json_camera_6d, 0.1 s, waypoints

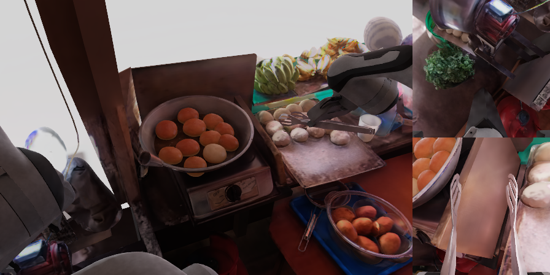R 344 -48 1106, -49 57 66, 73 -16 67, 55. L -307 195 640, 1 74 68, 50 -59 64, 78. Camera 983, 0 -74 -67
{"right": {"position": [0.344, -0.048, 1.106], "rotation": [-0.485, -0.806, 0.339, 0.726, -0.156, 0.669], "gripper": 0.055}, "left": {"position": [-0.307, 0.195, 0.640], "rotation": [-0.868, -0.333, 0.370, 0.497, -0.588, 0.638], "gripper": 0.078}}

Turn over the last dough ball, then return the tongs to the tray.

{"right": {"position": [0.271, -0.101, 1.076], "rotation": [-0.715, -0.632, 0.298, 0.571, -0.283, 0.771], "gripper": 0.055}, "left": {"position": [-0.307, 0.195, 0.640], "rotation": [-0.868, -0.332, 0.368, 0.496, -0.588, 0.639], "gripper": 0.078}}
